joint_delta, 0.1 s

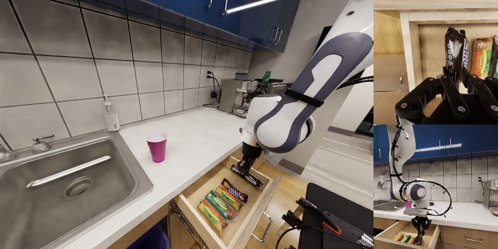R joints -10 17 -1 -150 1 166 -11, 411 -80 139, -2 1 -100, 6 100 0, 27. Camera 313 381 553, 65 -63 -42, -68 -73 3

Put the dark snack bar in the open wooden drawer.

R490595502537500572487499
